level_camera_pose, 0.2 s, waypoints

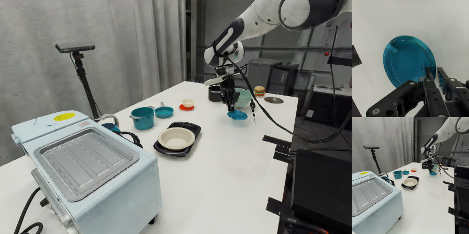R 278 388 824, 17 92 -35, -46 39 80, 13. Camera 452, -2 46 89, 100 3 0
R570597456517592465454539580013

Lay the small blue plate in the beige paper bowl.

R571594456520591465454541579000
